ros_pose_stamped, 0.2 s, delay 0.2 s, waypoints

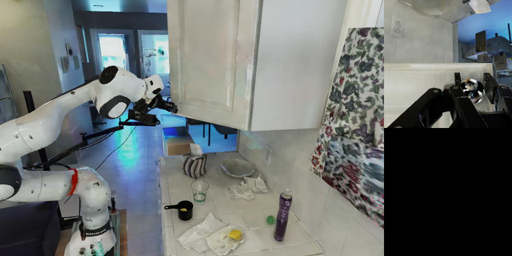R 376 12 511, 70 49 -52, -58 82 0, 34. Camera 173 -894 769, 29 89 -35, 95 -31 0
pose: {position: {x: 0.3763, y: 0.0116, z: 0.5109}, orientation: {x: -0.263, y: 0.831, z: 0.149, w: 0.466}}
gripper: {position: 0.0339}

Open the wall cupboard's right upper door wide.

pose: {position: {x: 0.3435, y: -0.0177, z: 0.5186}, orientation: {x: -0.324, y: 0.802, z: 0.191, w: 0.463}}
gripper: {position: 0.0005}
